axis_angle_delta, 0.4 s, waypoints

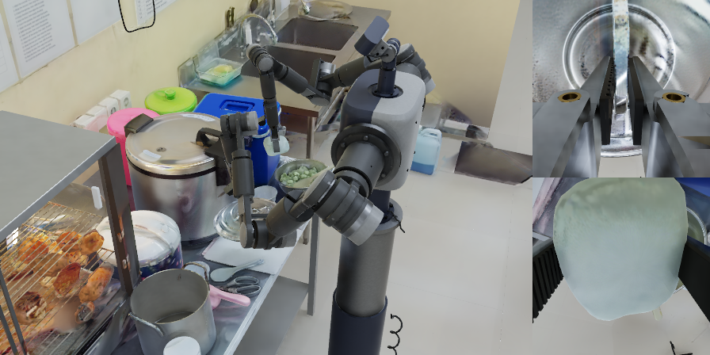R 417 -300 284, -7 -15 -99, 43 -90 11, 65. L 380 39 236, -13 -13 -98, 73 -68 -1, 9. Camera -258 1454 1426, 31 -76 -56, -93 -38 0

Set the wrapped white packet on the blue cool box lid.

right position: 6.9 -5.8 7.1; rotation: 0.00 -1.00 0.10 6.5; gripper: 2.5
left position: -2.2 -10.0 -4.2; rotation: -0.41 0.90 -0.15 1.0; gripper: 0.0
